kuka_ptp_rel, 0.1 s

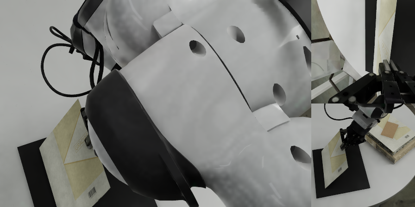R joints 36 38 -22 -115 67 125 133, 504 254 146, -19 56 -80, 15 -79 -59, 4. Camera 1 217 1032, 54 -9 -84, -17 -98 0

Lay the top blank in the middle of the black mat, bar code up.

GRIP(0.0)
